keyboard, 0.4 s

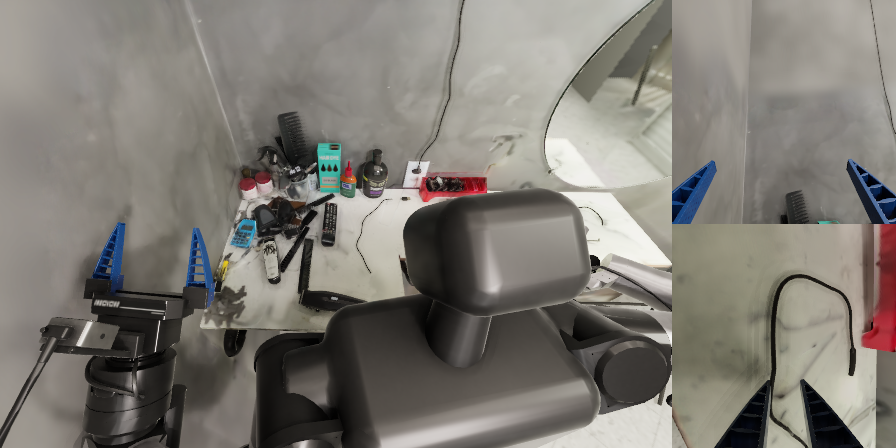R 481 693 518, 3 75 66, 17 -66 73, 23. L -239 295 226, 7 -57 82, 100 0 -9, 101. Camera 722, 0 77 64, 100 0 0

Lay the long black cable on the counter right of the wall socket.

R> d1 r17 s13 k4 z8
